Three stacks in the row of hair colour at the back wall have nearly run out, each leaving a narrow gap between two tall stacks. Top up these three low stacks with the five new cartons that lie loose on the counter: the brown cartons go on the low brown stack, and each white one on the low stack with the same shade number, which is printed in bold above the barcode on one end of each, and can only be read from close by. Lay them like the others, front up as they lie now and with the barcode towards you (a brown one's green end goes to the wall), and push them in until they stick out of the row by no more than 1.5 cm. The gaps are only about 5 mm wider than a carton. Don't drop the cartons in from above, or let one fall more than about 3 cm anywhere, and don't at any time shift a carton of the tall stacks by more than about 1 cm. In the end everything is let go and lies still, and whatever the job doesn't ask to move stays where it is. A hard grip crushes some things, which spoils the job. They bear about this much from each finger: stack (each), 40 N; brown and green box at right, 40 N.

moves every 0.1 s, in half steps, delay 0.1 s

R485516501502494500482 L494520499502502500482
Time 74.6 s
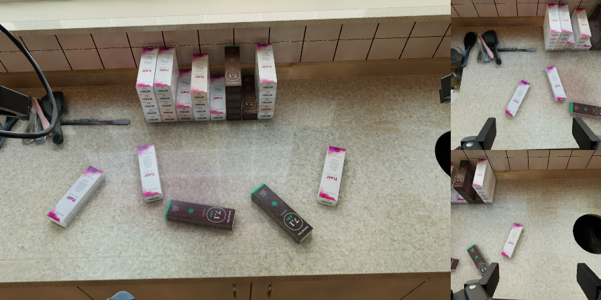C554 R589603347497587549600501504087 L410606344501588547600499500087

R469532500502486502482 L490540498504506499482
R441562500503474503483 L480576496506510499483
R426578501505468505500 L475596495509514498500
R408598499507460506500 L467622491511516498500
R404602500507458506500 L465630493513518499500
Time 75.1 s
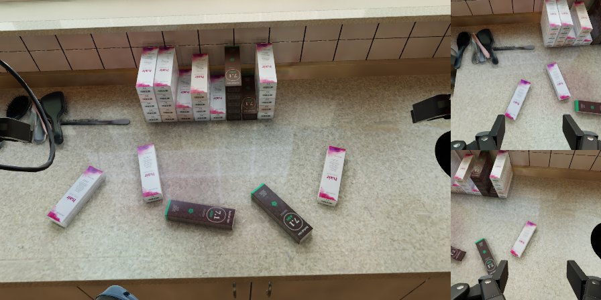C554 R576617347485585550597504523070 L406623343507585552600498491069

R398608499507456506500 L465636493513520499500
R400608499509456506500 L465636493513520499500
R398610499507456506500 L463636490513520499500
R398608499507454506500 L463638490513518499500
R398608499507456506500 L463636492511518496500
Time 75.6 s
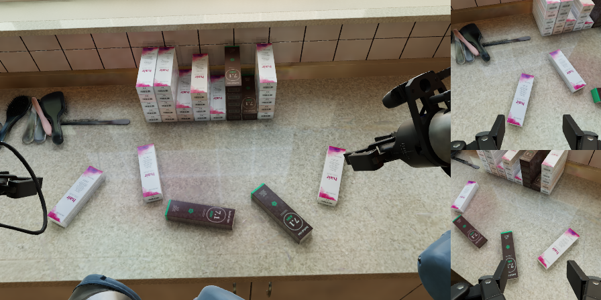C554 R553641347464581546583505556070 L398655341516580558597498475069

R400610499507456506500 L465636493511518496500
R400610499507456506500 L465636493511520496500
R400610499507454506500 L465638491513520499500
R400610497507454508500 L467628491513518499500
R400610497507456506500 L469620491511516498500
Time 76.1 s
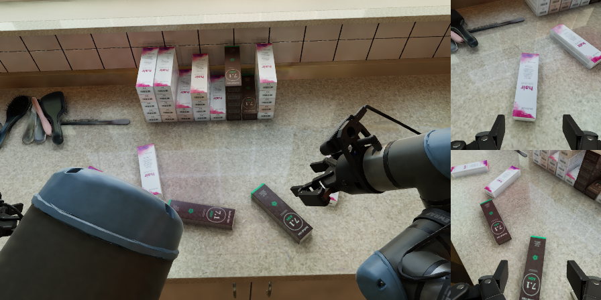C554 R532664347447577536560505580070 L390683340526574562593499462069

R401612495507456506500 L477590493509512498500
R399610495507456506500 L483570494507510497500
R407604497505458505500 L492534498
R412594500507462506500 L496514499
R433572500505470503500
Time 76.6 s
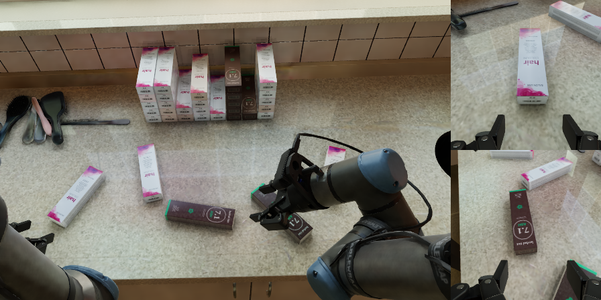C554 R508691346433572517527502596070 L386700339532570563589500455069

R447556499503476503500
R471526500502488502500
R488512499
hold
hold
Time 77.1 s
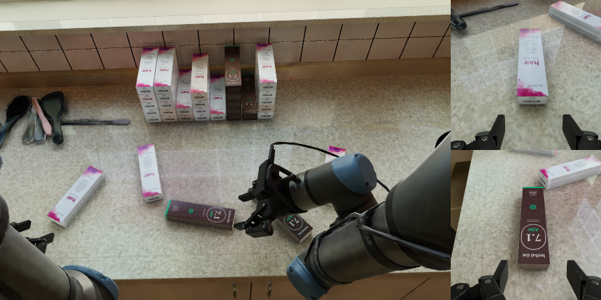C554 R501698346430571512517500599070 L386700339533570563589500455069

hold
R488516499
R475530501
R465538503500502500500
R464534505
R466528505
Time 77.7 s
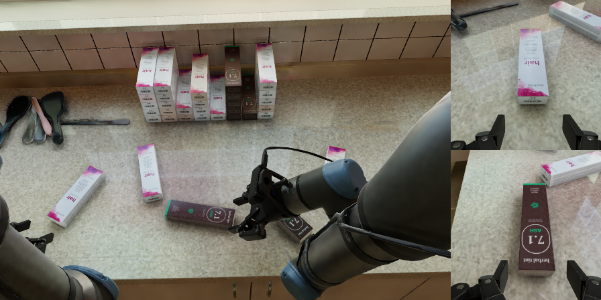C554 R497703346430571512517500599070 L386700339532570563589500455069

R470522506
R481512504
R491504502
hold
hold
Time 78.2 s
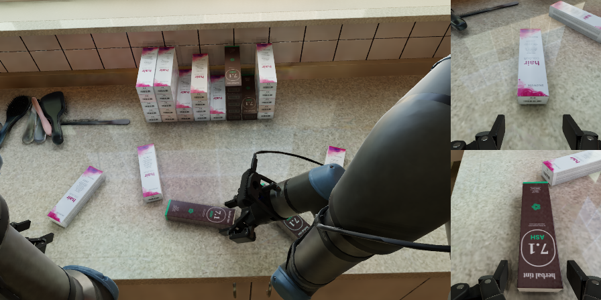C554 R493706346430571512517500598070 L386700339532570563589500455069

R500498502500502500460
R500500502500502500460
R500500502500500500460
R500500500500500500460
R500480500500500500460
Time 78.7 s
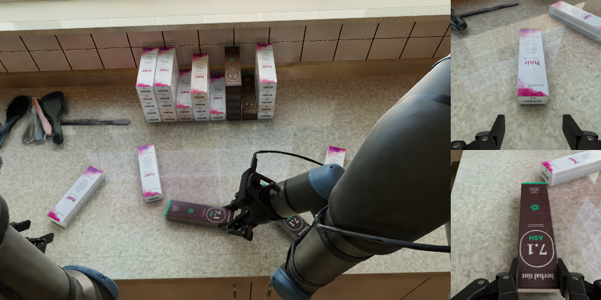C554 R492706347430571512518500598043 L386700339532570563589500455069

R500458500500500500460
R504438509500506500460
R508438518500512500490
R516458532500538500490
R519480537500556500490
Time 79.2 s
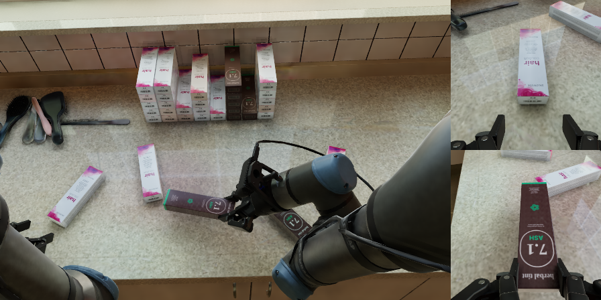C554 R493696349431571517524500597042 L386700339532570563589500455069

R521496543500570500490
R524496550500570500490
R525498554500570500490
R526498552500570500490
R526498551500570500490
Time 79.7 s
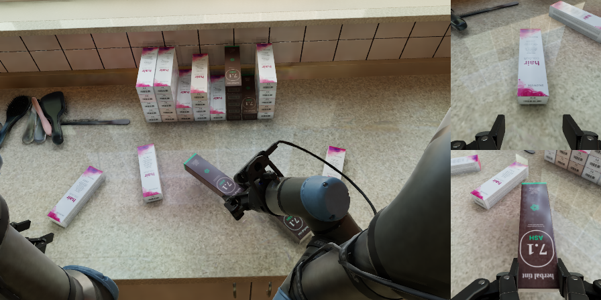C554 R499695361453571552574500567042 L386700339532570563589500455069

R526498549500570500490
R522498550502570500490
R521498547502570500490
R521498543502566500490
R522498541500562500490
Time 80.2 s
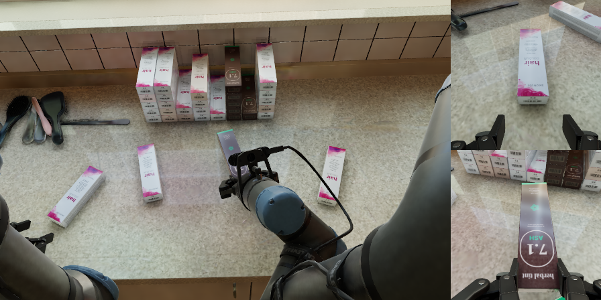C554 R505695372488571569599500517042 L386700339532570563589500455069

R528500559500536500490
R534502579500514500490
R536508579
R527508563
R515506534
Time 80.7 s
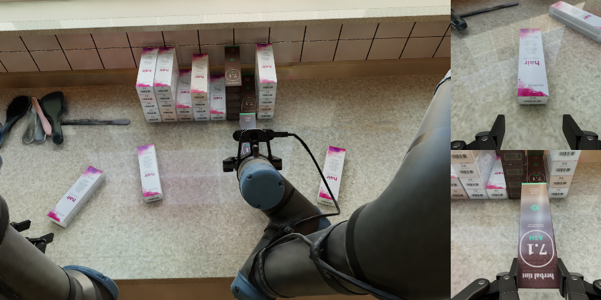C554 R511696386499571570600500502042 L386700339532570563589500455069

R507502514
hold
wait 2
R501500513
R503500523
R503500525
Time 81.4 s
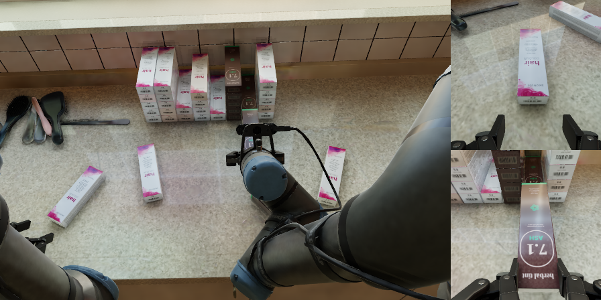C554 R513696390499571570600500502042 L386700339532570563589500455069

R502500519
R501500516
R500502518
R500504529
R500504539
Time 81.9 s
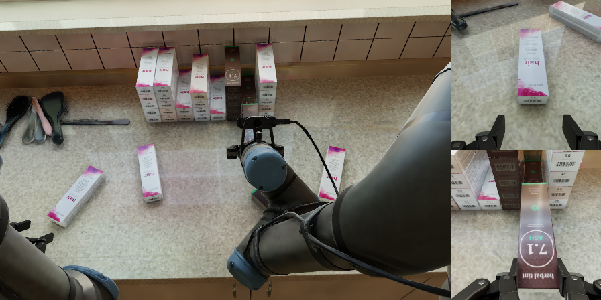C554 R513696395499571571600500502042 L386700339532570563589500455069

R501506564502500500490
R499508580
R500510596
R499510600502502500490
R502512588
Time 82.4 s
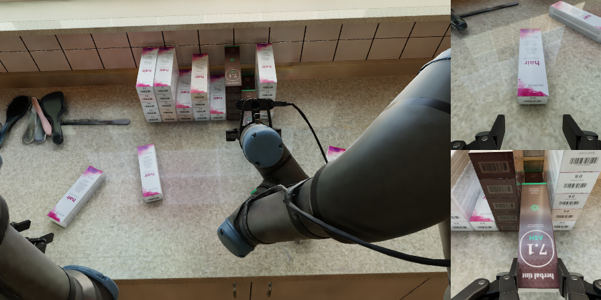C554 R512697413499570571600500501042 L386700339532570563589500455069

R500510576
R502508549
R501506535
R501504515
R501502506
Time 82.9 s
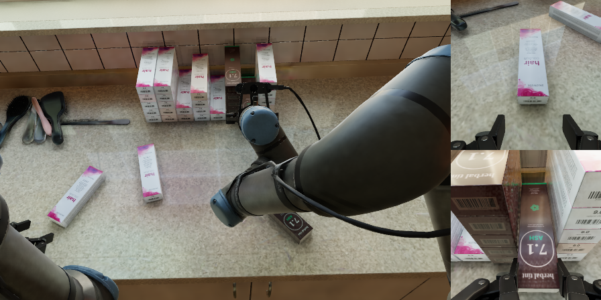C554 R512699424499569572600500501042 L386700339532570563589500455069

hold
hold
R500502500500500500514
R500502500500500500514
R500504480500500500514
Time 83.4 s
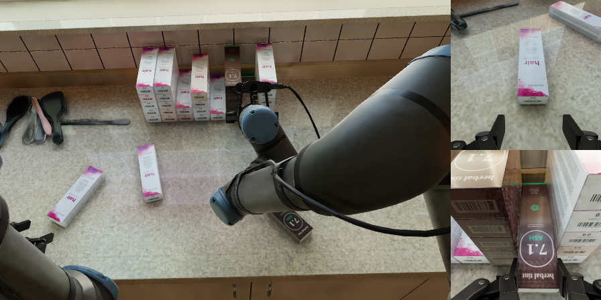C554 R512699425499570572600500501045 L386700339532570563589500455069

R501506457500500500509
R500506443
R499502445
R499500465
R499498485
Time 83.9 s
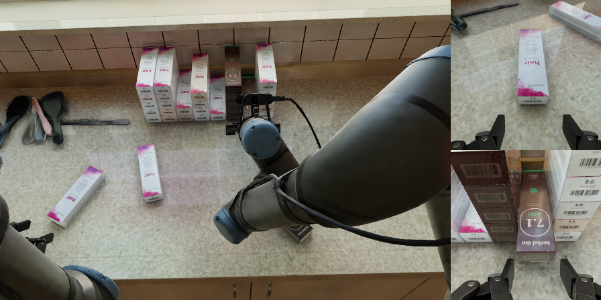C554 R513701414499570572600500501056 L386700339532570563589500455069

hold
hold
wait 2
R499498504500500500462 L507506514
R501500506500500500462 L515512528
R500500518500500500463 L525518544
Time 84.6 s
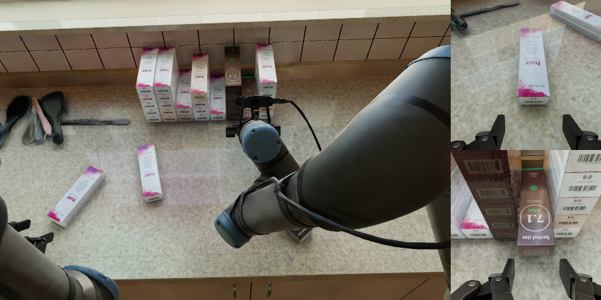C554 R512700414499570572600500501047 L386700340532570563589500455069

R500502527500500500479 L530520551
R500502541498500500494 L529520547
R500504547 L525518538
R501504541 L517516528
R502504531 L515516526
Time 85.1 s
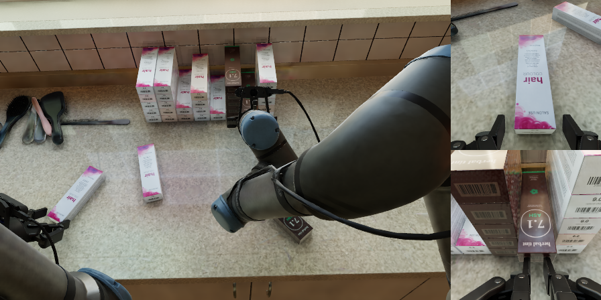C554 R512700423499570572600500501018 L392705350532570563589500455069

R501504515 L509510516
R501504506 L505504507
R502504500
hold
hold
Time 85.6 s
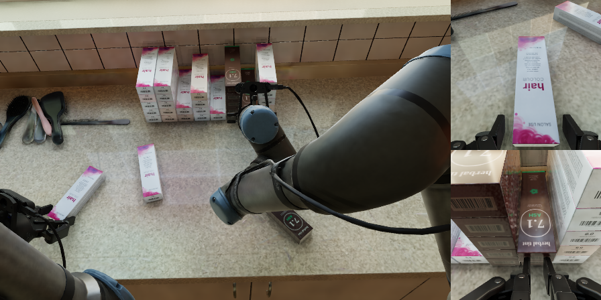C554 R512700425499570571600500501018 L393706352532570563589500455069

hold
hold
hold
R500492480500500500540 L500500500500500500460
R500482461500500500540 L500500500500500500460
R502466425502500500540 L500500500500500500460
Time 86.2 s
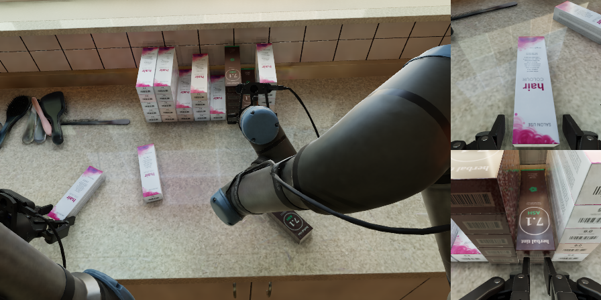C554 R513700422500570571600500501031 L393706352532570563589500455053

R504456403502500500538 L500500500500500500460
R518462377495486497526 L500478500500500500460
R532474370489474496514 L500454500500500500460
R545488364483464494500 L523436509500496502460
R549494365483464494500 L547438518500494502490
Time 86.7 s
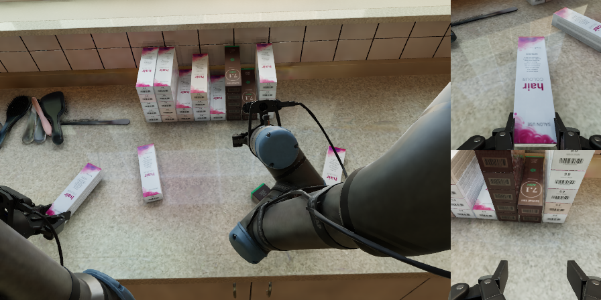C554 R518693395492574566599498514070 L394699352532570563589500455043

R553496366481462494500 L595462533498486500490
R555498365481462492500 L620484542500482500490
R555498365481462494500 L643500549500480498490
R555500365483462492500 L645500551500480498490
R555504365481462494500 L646502552498480498490
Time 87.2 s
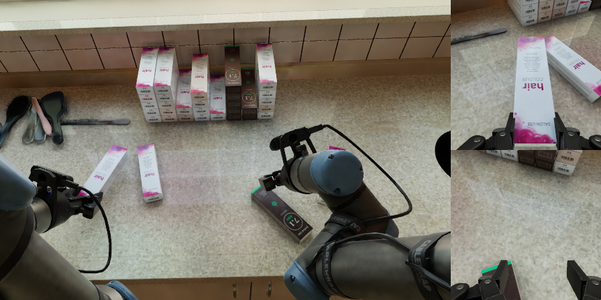C554 R529693367480583552591497541070 L417694361524570567594500466043

R555506365481462492500 L645502549498478500490
R551514376485468495500 L643500551500480500490
R549522384489476496500 L645500551500480500490
R535524411492484498500 L645500551500480500490
R527518432494486499500 L643500551500478500490
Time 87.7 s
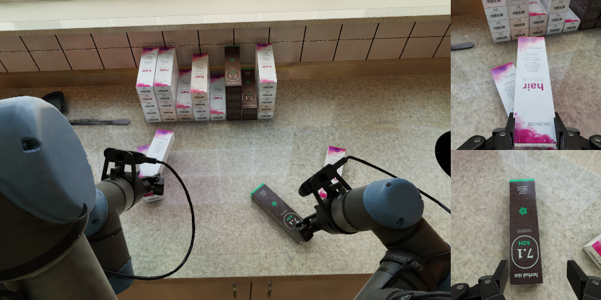C554 R541696339473590535578499562070 L450694373513571569598500481043

R513508468496492499500 L643500551500478500490
R505504485 L643500551500478500490
L626502549500480500490
L612504548500482498490
L569508549500490500490
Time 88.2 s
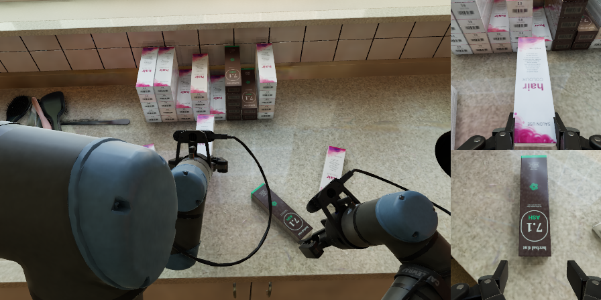C554 R544698333472591531575500566070 L482694385501571571600500498043

L540510551
L509510533
L505506513
hold
hold
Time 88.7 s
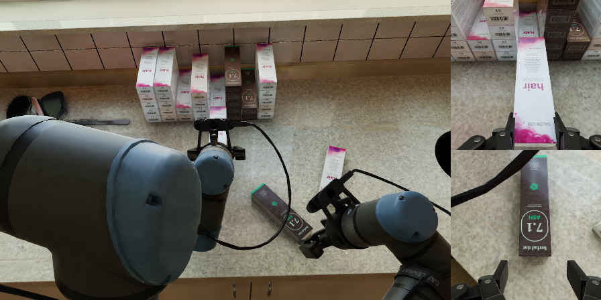C554 R544698333472591531575500566070 L489695392499571571600500501043

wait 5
L498500502
L497498503
L497498505
L496498507
L498498512
L497500514
L498500518
L498500518
L500500531
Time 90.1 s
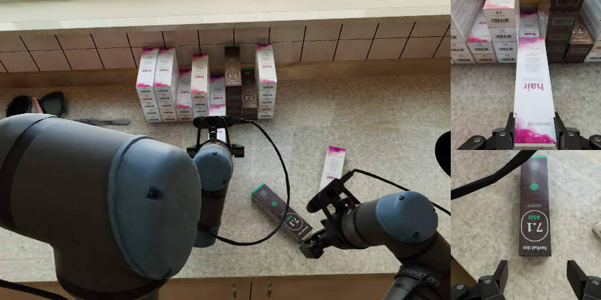C554 R544698333472591531575500566070 L489695395499571571600500501043

L498502538
L499504563502498498490
L498506575
L499510592
L498510594502500500490
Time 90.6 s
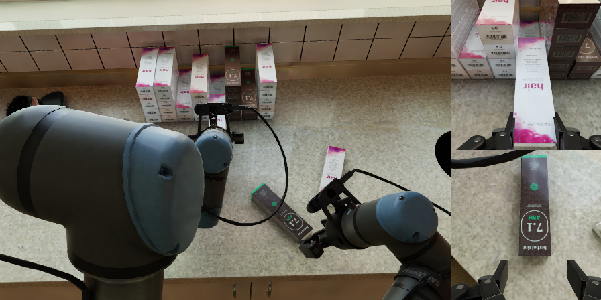C554 R544698333472591531575500566070 L489696407499570571600500502043

L498510585
L499508571
L498504549
L499502535
L497500516
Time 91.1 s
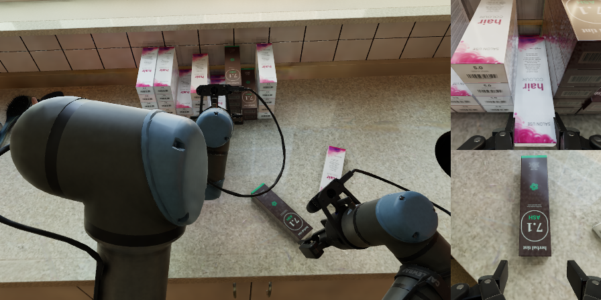C554 R544698333472591531575500566070 L489698423499569572600500502043

L498502508
hold
hold
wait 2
L500498502500500500514
L500498500500500500512
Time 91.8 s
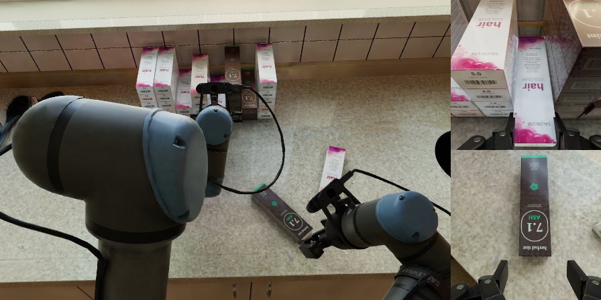C554 R544698333472591531575500566070 L489698425499569572600500502043

L500502480500500500512
L500502459500500500509
L502502443
L502502443
L502500464
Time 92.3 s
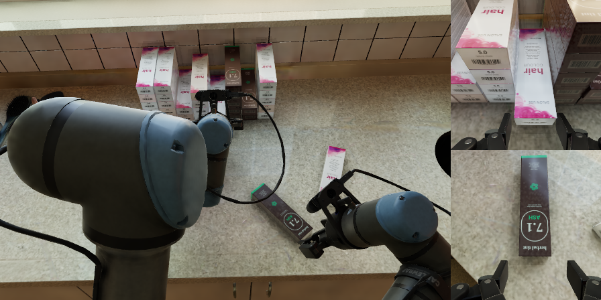C554 R544698333472591531575500566070 L488699416499570572600500502055

L501498484
L502496498
hold
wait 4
R492514509 L499500504500500500462
R482528517 L498502508500500500462
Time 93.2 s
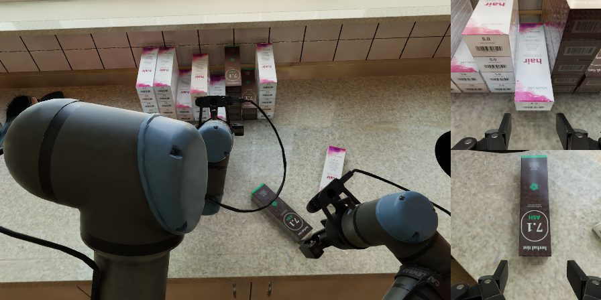C554 R543699333472591532575500566070 L489699414499569572600500502055

R477538524 L498502520500500500462
R476534526500502500500 L498504530500500500478
R478528526 L497504544500500500494
R479522524 L497506551
R486512516 L497506544
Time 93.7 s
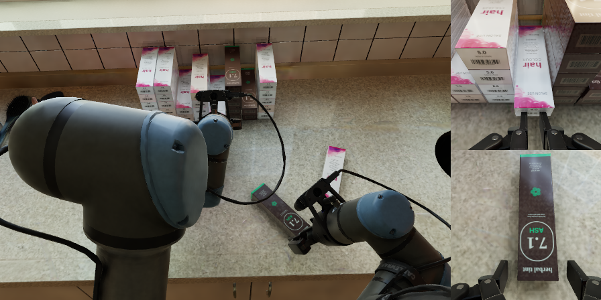C554 R538706338473591532576500565070 L489699422499569572600500502017

R494506507 L499504535
L499504516
L498504508
L498504502
L498504502
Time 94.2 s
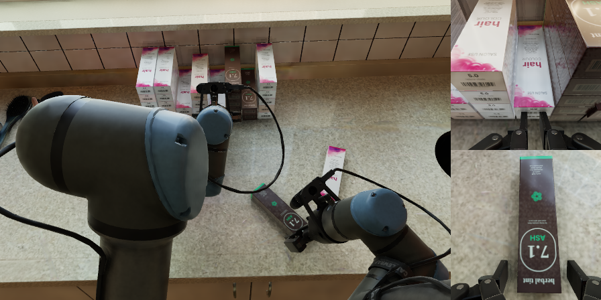C554 R537707339473591532576500565070 L489700426499569572600500502017

L498504502
hold
hold
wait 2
R500500500500500500460 L500490482500500500540
R500500500500500500460 L500482461500500500540
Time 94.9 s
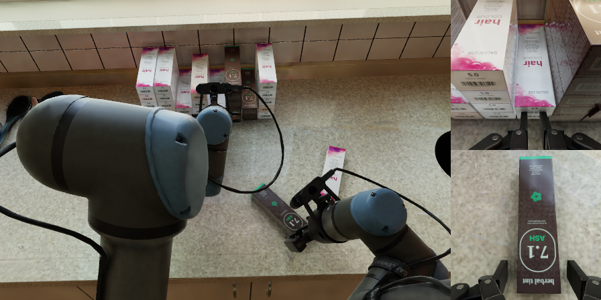C554 R537707339473591532576500565069 L488700425499569572600500502017

R500500500500500500460 L498466424500500500540
R500500500500500500460 L496458403502500500539
R500482500500500500460 L472462382500494500526
R500462500500500500460 L449476377500490500513
R496438511502504500460 L429488374498486500500
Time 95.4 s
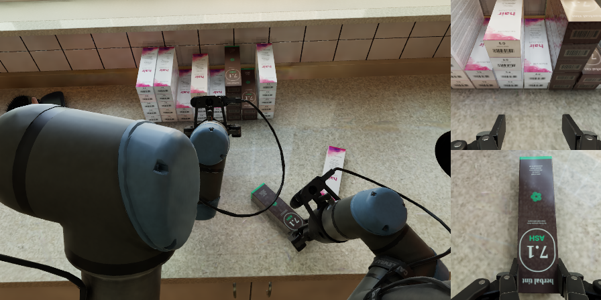C554 R537705339473591532576500565042 L485693406497569572600500504069

R490428520502506500490 L421494379500486500500
R474442554500528500490 L420496379500484500500
R461462580500546500490 L420498379500484500500
R449478606500564500490 L419504381498484500500
R446478611500564500490 L419510381498486500500
